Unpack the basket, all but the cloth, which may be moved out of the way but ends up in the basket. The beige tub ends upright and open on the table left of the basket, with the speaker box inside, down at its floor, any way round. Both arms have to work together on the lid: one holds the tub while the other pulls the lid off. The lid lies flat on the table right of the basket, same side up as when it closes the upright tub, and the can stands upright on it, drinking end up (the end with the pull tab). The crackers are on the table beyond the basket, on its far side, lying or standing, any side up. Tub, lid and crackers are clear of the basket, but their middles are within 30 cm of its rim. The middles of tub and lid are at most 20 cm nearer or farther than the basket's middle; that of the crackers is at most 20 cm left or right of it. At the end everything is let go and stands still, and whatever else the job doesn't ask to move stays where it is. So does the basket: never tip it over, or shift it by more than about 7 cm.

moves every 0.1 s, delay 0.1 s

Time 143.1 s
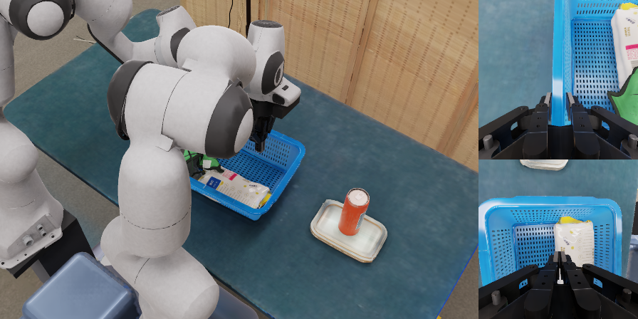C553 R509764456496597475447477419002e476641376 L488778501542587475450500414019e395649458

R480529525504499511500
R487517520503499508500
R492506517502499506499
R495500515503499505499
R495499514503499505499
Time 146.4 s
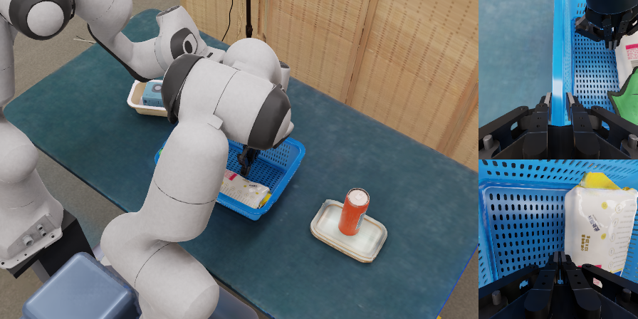C553 R500795459477592469453462420002e492656393 L488778501542587475449500414019e395649458

R500514494487500503499
R499512494490500502499
R497511492493500500499
R495510488494500499499
R492510485494500499499
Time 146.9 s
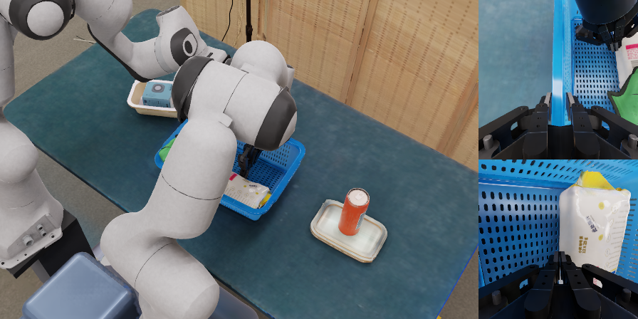C553 R499797457471587460456451425002e495660397 L488778501542587475449500414019e395649458

R490510481494500499499
R490510482494500499499
R491510483495501499499
R492510483495501499499
R492510483495501499499
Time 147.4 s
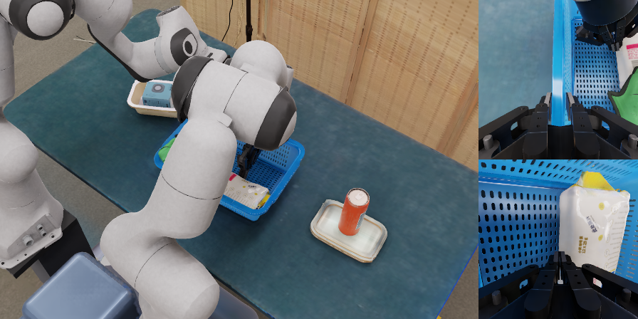C553 R499797457471586459457450425002e495660397 L488778500542587475449500414019e395649457

R491507483496501499499
R490504483496501498499
R489501483497500498499
R489498483
R489495483500500497499 L501500502
R489492484501500497499 L501500503
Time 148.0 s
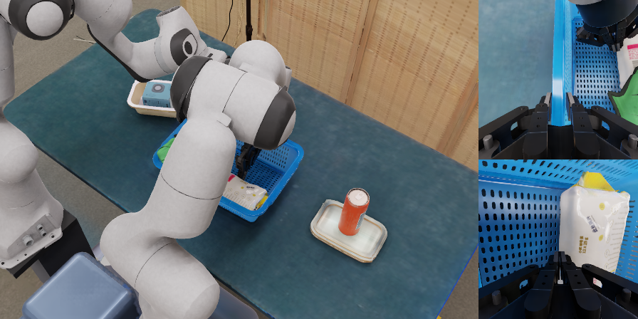C553 R498797456472586458456449426002e494660397 L488778500542587475448501415019e395649457

R490490484503501495499 L501500503
R489488484505501495499 L501500504
R489486484506501494499 L501500504
R488485484506501494499 L501500504
R488484483508501493499 L501500504499497500490
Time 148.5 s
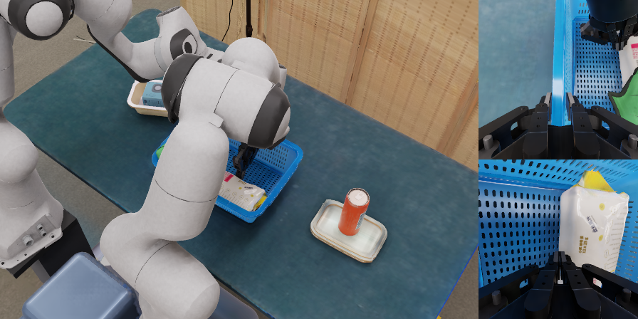C553 R497794455475590463454456423002e491656394 L488778499542588475447501415019e395649457

R488483484509501493499 L501500504499497500490
R488483483510501492499 L501500505499497500490
R488483483511501492499 L502500505499497500490
R488483482512501492499 L502500505499497500490
R488483481513501491499 L502500505499497500490
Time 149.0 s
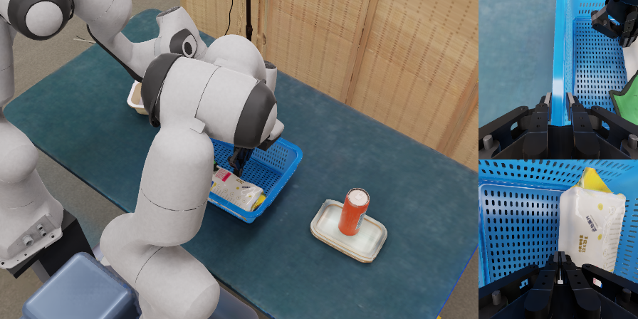C553 R495790455483595475451469418002e484648387 L488778499541588475447501415019e395649457

R488484480513501491499 L502500505499497500490
R488484479512501491499 L502500505499497500490
R488485477511501492499 L502500505499497500490
R487486476510501492499 L502500506499497500490
R487488475509501493499 L502500506499496500490
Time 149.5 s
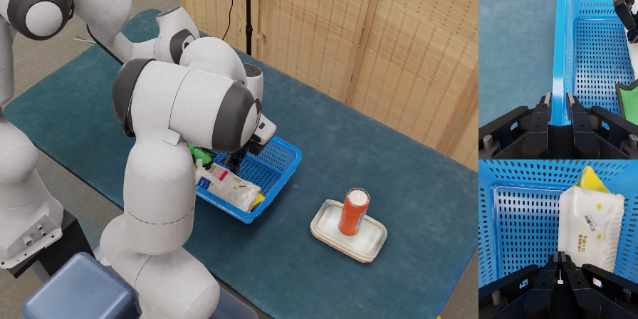C553 R494785454492599491449488415002e476642378 L488778499541588475447501415019e395649457

R487489474508501494499 L502500506499496500490
R486491473506501495499 L502500507499496500490
R486493472504500496499 L503500507499496500490
R487496474501500497499 L503500508499496500490
R488500477 L503500508499496500490
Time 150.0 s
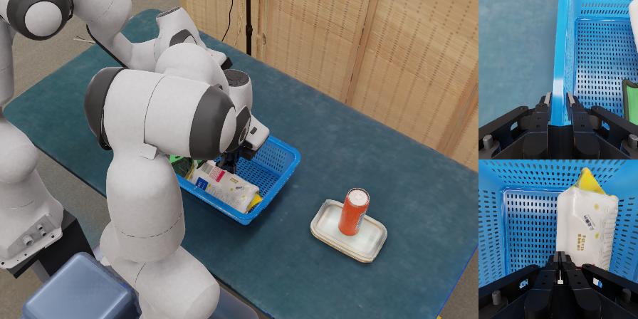C553 R492780451498600501447500415002e468638370 L488778498541588475446501416019e394649457

R489503480 L503500509499496500490
R490505482 L503500509499496500490
R492504487 L503500509499496500490
R493504488 L503500509499496500490
R493504490 L503500509499496500490
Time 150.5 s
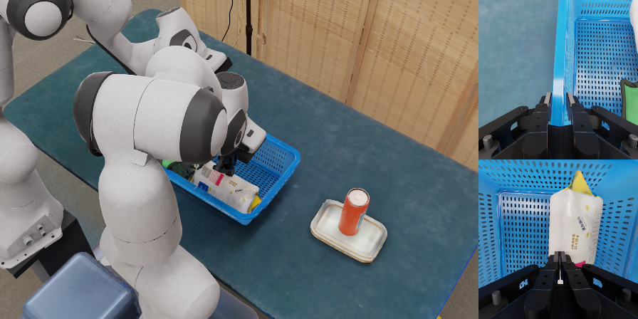C553 R491779448500600501447501415002e465637368 L488778498541588475446501416019e394649457

R494505491 L503500508499496500490
R495505492 L503500509499496500490
R495505493 L503500509499496500490
R495505493 L503500509499496500490
R495505493 L503500509499496500490
R495505494 L503500508499496500490
R495505494 L503500509499496500490
R495505494 L503500509499496500490
R496505494 L503500509499496500490
R496505494 L503500509499496500490
R496505494 L503500508499496500490
R496505494 L503500509499496500490
R494504491500501501499 L503500509499496500490
R492502488500502501499 L503500508499496500490
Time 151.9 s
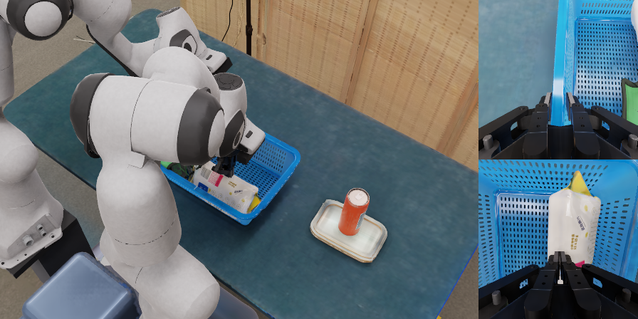C553 R490779447500600501447501415002e464637367 L488778498541588475446501416019e394649457

R490501486499503500499 L503500508499496500490
R488500484499503500499 L503500508499496500490
R487501483499504500499 L503500509499496500490
R486501481499505500499 L503500509499496500490
R486502481498504500499 L503500509499496500490
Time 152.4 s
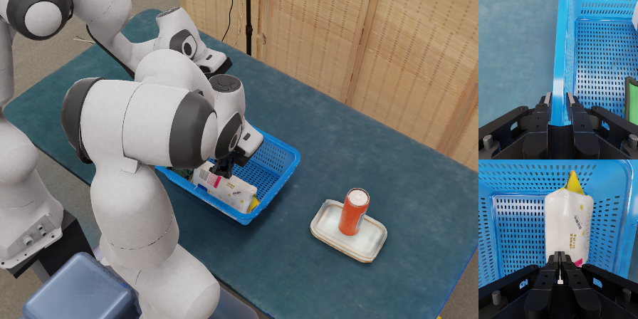C553 R489778445500600502444501417002e462636364 L488778498541588475446501416019e394649457

R486502481 L503500509499496500490
R487503482 L503500509499496500490
R487503483 L503500509499496500490
R488503485 L503500508499496500490
R489502486 L503500509499496500490
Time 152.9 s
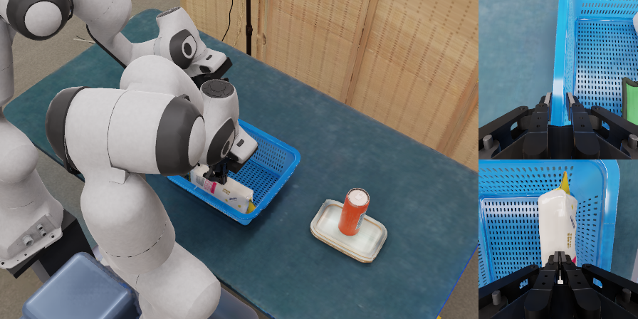C553 R485778440500600501442501419002e458635360 L488778498541588475446501416019e394649457

R491501491 L503500508499496500490
R494501495 L503500508499496500490
R496500499 L503500509499496500490
R497500500 L503500508499496500490
R497498501 L503500508499496500490
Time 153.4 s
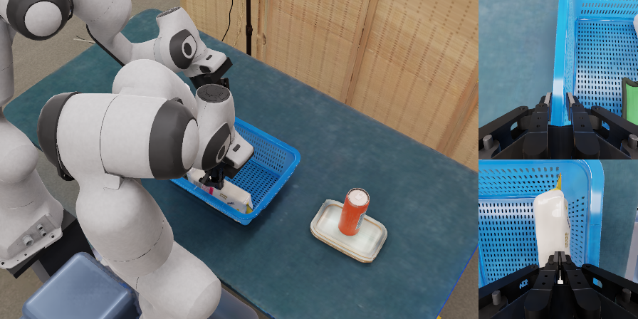C553 R484778437500600500442500419002e456635358 L488778498541588475446501416019e394649457

R497495501 L503500508499496500490
R498493502 L503500508499496500490
R498491502 L503500508499496500490
R500487504 L503500509499496500490
R501482507 L503500509499496500490
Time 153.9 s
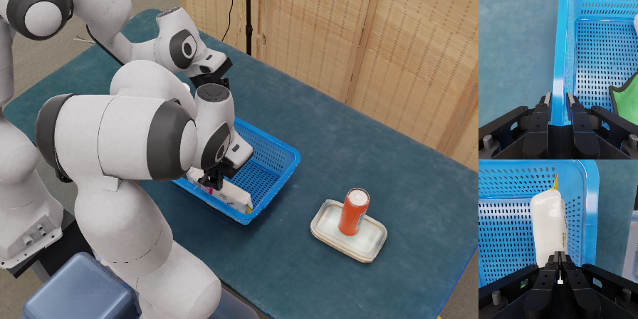C553 R483778436499600499441499419002e455635357 L488778498541588475446501416019e394649457

R505479512501498500517 L503500508499496500490
R509477518501498501517 L503500508499496500490
R512478523499497502539 L503500508499496500490
R515480527498497503531 L503500508499496500490
R517482529497496504540 L503500509499496500490
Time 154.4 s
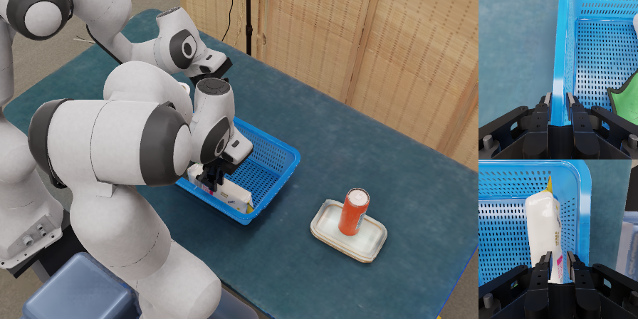C553 R482775435498600496442495419025e454635355 L488778498541588475446501416019e394649457

R520485530496496504539 L503500509499496500490
R519490527498497503531 L503500508499496500490
R517494523499497502523 L503500508499496500490
R515496518500498501514 L503500509499496500490
R514496515500498500506 L503500508499496500490
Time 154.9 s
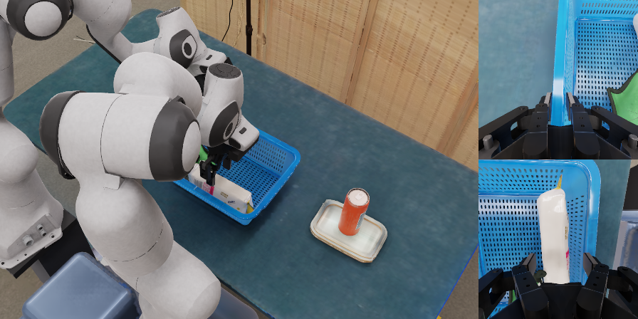C553 R484772440493599491443489418065e457635358 L488778498541588475446501416019e394649457

R514494515 L503500508499496500490
R514493515 L503500508499496500490
R512494513 L503500508499496500490
R508497509 L503500508499496500490
R504499504 L503500508499496500490
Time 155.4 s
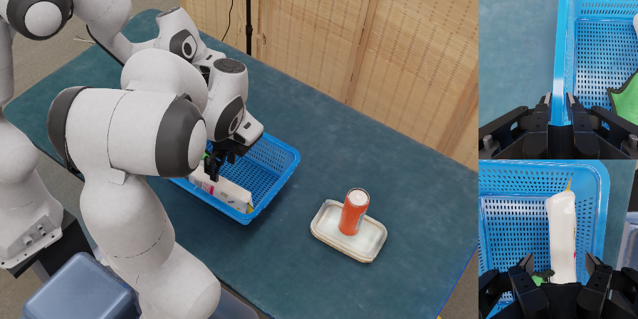C553 R487770443493599492444489418068e459635360 L488778498541588475446501416019e394649457

L503500509499496500490
L503500508499496500490
R498500499 L503500508499496500490
R499500499 L503500508499496500490
L503500508499496500490
L503500508499496500490
L503500508499496500490
L503500508499496500490
L503500508499496500490
L503500508499496500490
R498506496501499499500 L503500508499496500490
R497513493 L503500508499496500490
R496519492501498499500 L503500508499496500490
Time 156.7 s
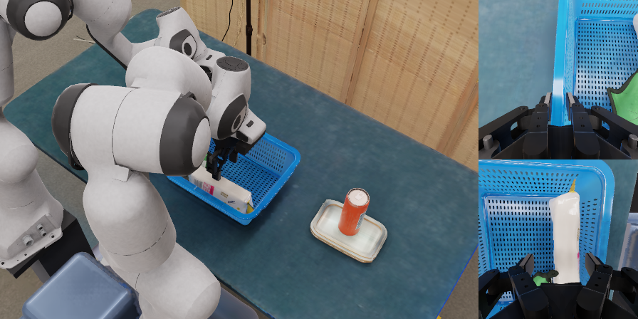C553 R487771443493599491445489417068e460636361 L488778498541588475446501416019e394649457

R497524492 L503500508499496500490
R497526495 L503500508499496500490
R498527498 L503500508499496500490
R498527500 L503500508499496500490
R498526501 L503500508499496500490
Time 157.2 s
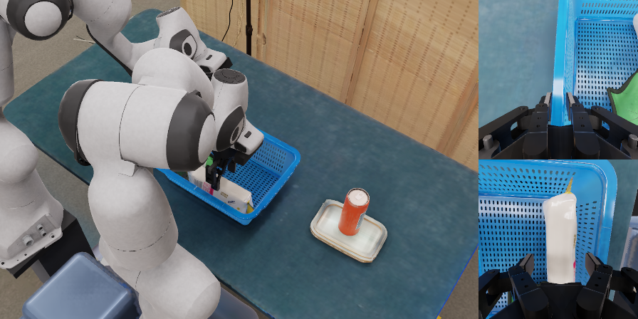C553 R487778440494599491447489416068e462636364 L488778498541588475446501416019e394649457

R498526501 L503500508499496500490
R499526501 L503500508499496500490
R500520501 L503500508499496500490
R500514502 L503500508499496500490
R500509500 L503500508499496500490
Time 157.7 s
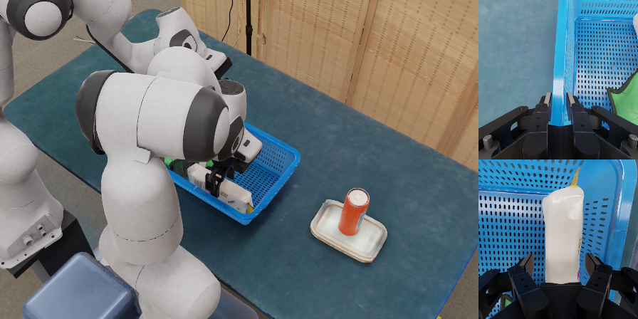C553 R486785440494599491448489415068e466637369 L488778498541588475446501416019e394649457

R500507500 L503500509499496500490
R500507500 L503500509499496500490
R500507500 L503500508499496500490
R500506499 L503500509499496500490
R500505499 L503500509499496500490
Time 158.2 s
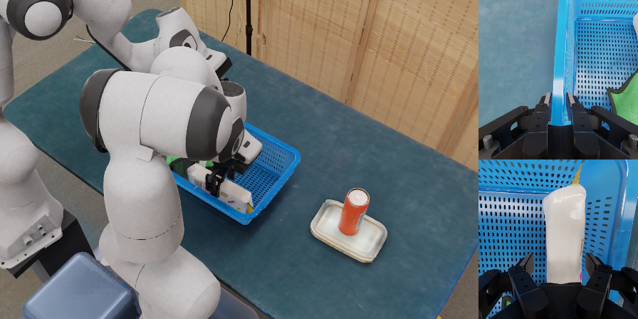C553 R486786440494599492447490416068e467638370 L488778498541588475446501416019e394649457

R499503498 L503500508499496500490
R499502498 L503500508499496500490
R498501498 L503500508499496500490
R498500497 L503500508499496500490
R498500497 L503500508499496500490
R498500497 L503500508499496500490
R498500497 L503500508499496500490
R498500497 L503500508499496500490
R498500497 L503500508499496500490
R498500497 L503500508499496500490
R498500497500499500460 L503500508499496500490
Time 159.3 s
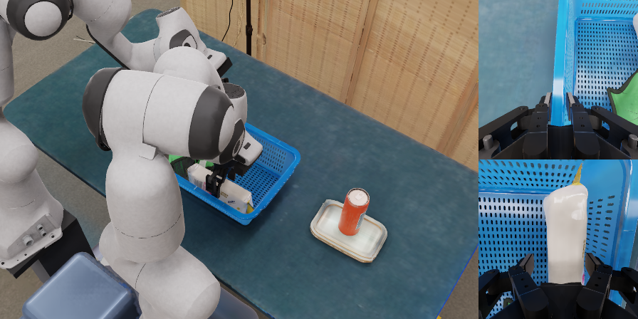C553 R486787441494600492446490416068e468638371 L488778498541588475447501416019e394649457

R498500497500499500460 L503500508499496500490
R499500498500499500460 L503500508499496500490
R501499500500500500460 L503500508499496500490
R502497503500500500460 L503500508499496500490
R503496505501500500462 L503500508499496500490
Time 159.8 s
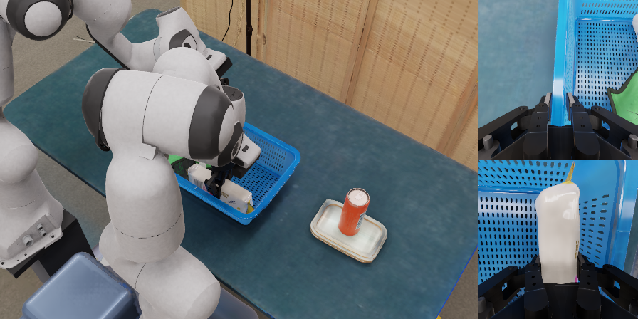C553 R485788439494599491447489416037e468638371 L488778498541588475447501415019e394649457

R503496505501500500465 L503500508499497500490
R503496505501500500466 L503500508499497500490
R503496505501500500466 L503500508499497500490
R503496505 L503500508499497500490
R503497504 L503500508499497500490
R503497504 L503500508499497500490
R502497504 L503500508499497500490
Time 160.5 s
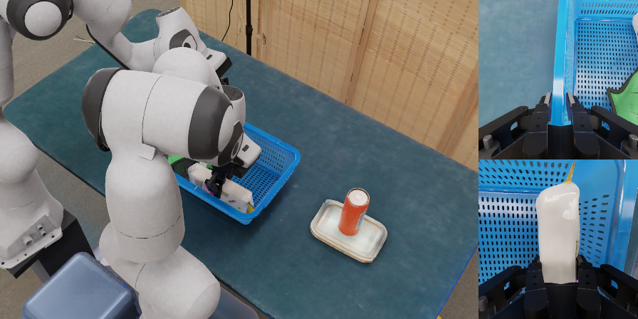C553 R485787439494599492446490416034e468638370 L487778499541588475447501415019e394649457

R501498503 L504500508499497500490
R501498501 L504500508499497500490
R501489501 L504501507499497500526
R501479501 L504500507499497500526
R503465502499500499490 L504500507499497500526
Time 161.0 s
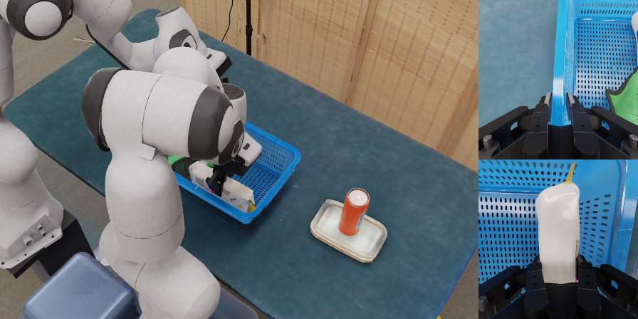C553 R486786440494600493447491416034e467638370 L487779499541588476448501415023e394649457

R504454502 L505498503498498500518
R508440502496500496490 L508494500498499499510
R510431501495500494490 L510492499
R513426503494500492490 L503480501
R515426504494500491490 L494470503
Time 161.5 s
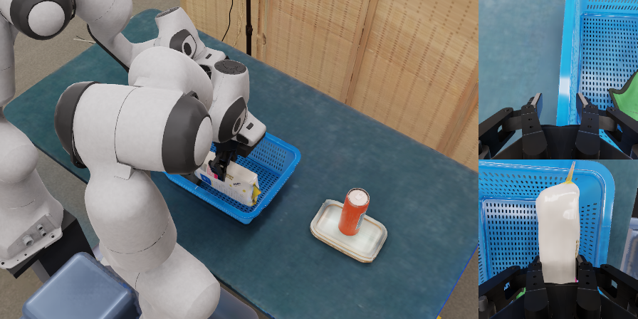C553 R489770443496599490447489416034e460636361 L487779502541588477450501414045e395649458

R522438515495501492490 L481461505
R528452525496503494490 L469453509
R537472542497504498490 L448449512499501500515
R543488556498504502490 L430449512499500501515
R547501568498505504490 L416451511499500501525
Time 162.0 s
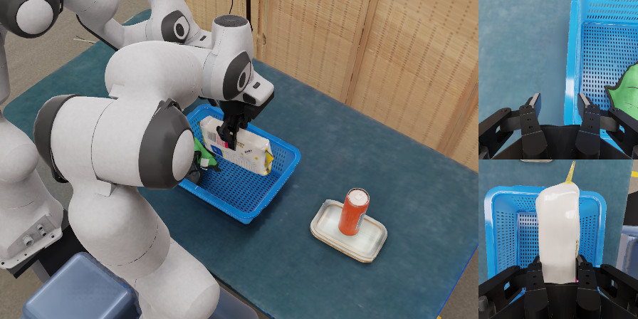C553 R497748451503599489447492416034e457636357 L482767508543587476450501413053e389645454

R549508575498505506490 L410452509500501501516
R549511578497505507490 L409453507500502500525
R549511580498505507490 L411453505500503500519
R548511580498505506490 L436466497500503499511
R547510578498505506490 L462480491
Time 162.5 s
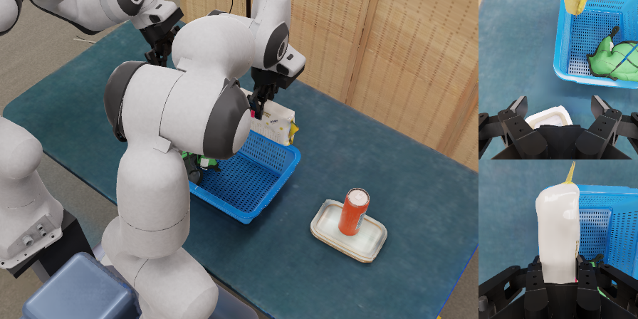C553 R514748476496600492445491417034e476641376 L453751518542588476452499412084e374638444

R539520566498504504490 L483492485500503499500
R532530555497504503490 L494500483500504500500
R519547537497503501490 L496502484500504500500
R509559523496503500490 L496501486500503500500
R503566513496502499490 L496499489
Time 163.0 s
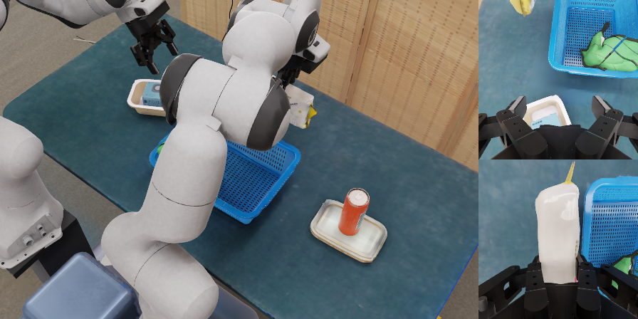C553 R527755494490599493443488419035e492655392 L447748517542588476451500413085e370636439

R501568509497502498490 L496497493
R501566507498502498490 L497496496
R502564506499502497490 L499497499
R502550505499502497490
R501538504499502497490
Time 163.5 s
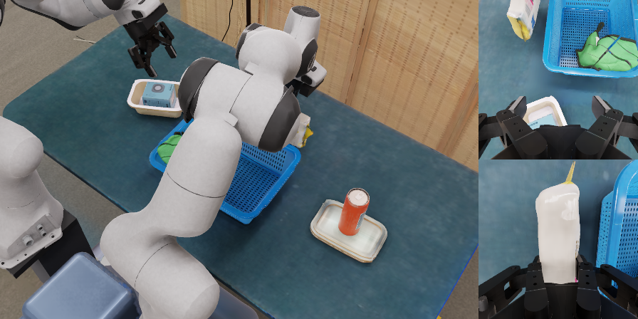C553 R527778496488599491443486419034e497664400 L446747514542588476449500414085e369636437

R500526503499502497490 L500502502
R501520504499502496490 L500502502
R501513504499501496490 L500502502
R501510503499501496490 L500502502
R500508503499501497490 L500502502
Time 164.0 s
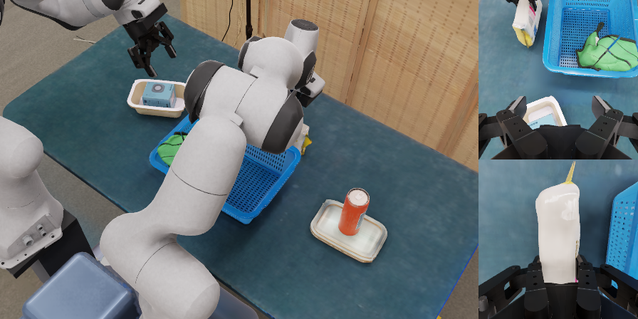C553 R527786496488599491443486419034e499668402 L446747514542588476449500414085e369636437

R501507503499502497490 L500502502
R501507503499502497490 L501502502
R501507503499502497490 L501501502
R500506503
R500505503 L501500502
R500503502 L501499502
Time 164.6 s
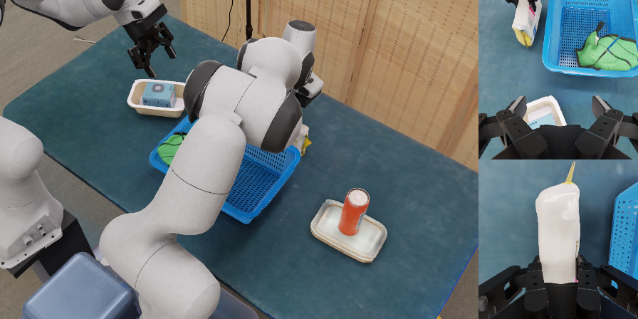C553 R527788497490599490442486420034e498669403 L446747514542588475450500414085e369636437

L501499502
L502499502
L502499502
L502499501
hold
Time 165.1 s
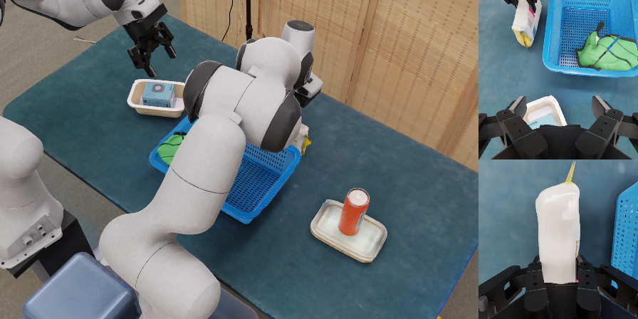C553 R527788497491599490441487420034e498669404 L446747514542588475450500414085e369636437

hold
hold
hold
R500500499500499500532
R500500499500499500532
R500500499500499500532
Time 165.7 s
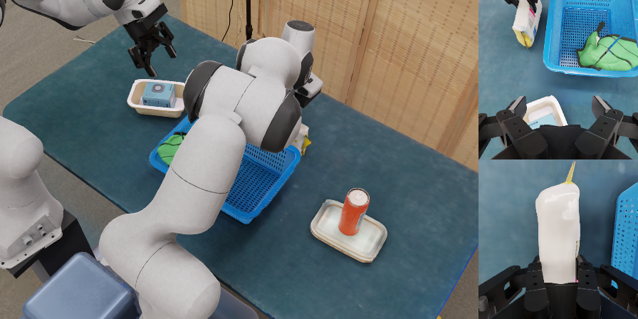C553 R528788497491599490441487420038e498670404 L446747515542588476450500414085e370636437

R500500499500499500525
R499500499500499500517
R499500498500499500508
hold
R499500499
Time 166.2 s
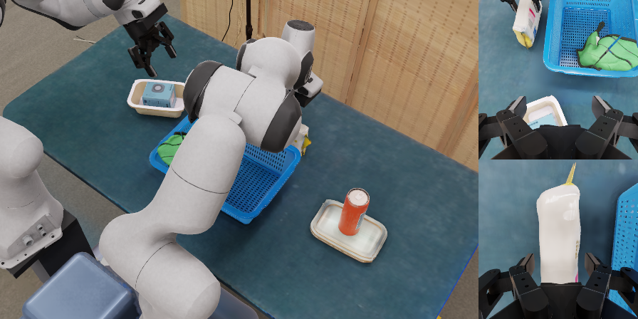C553 R528788497491599490441487420066e498669404 L446747515542588475450500414085e370636437

R499500499
R499500499
R499500499
R499500499
R499500499
R499500499
R499500499
R499500499
R499500499
R500489500
R501478501
R502467502
R502460502
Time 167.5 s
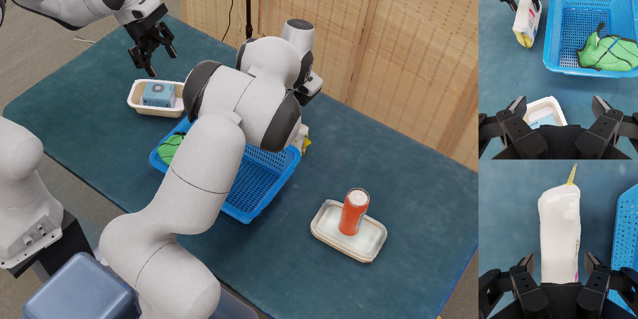C553 R528786498492599491442488420066e498669403 L447747515542587475450500414085e370636437

R503455497
R504453492
R506450479499501503508
R507448468499501503508
R507446457499501504511
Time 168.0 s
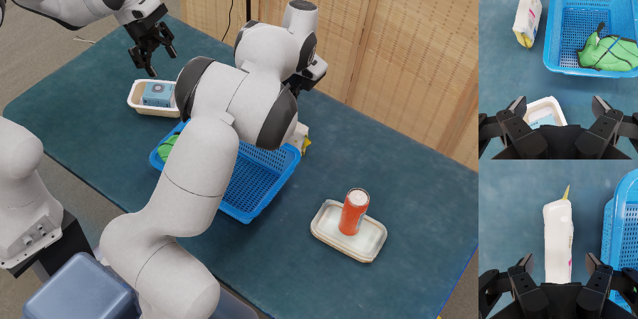C553 R531771497494599491442489419071e495662398 L447747514542587475450500414085e370636437

R505445449499501503506
R503445446499501503509
R501445446499501503506
R496460459499501503500
R493476474
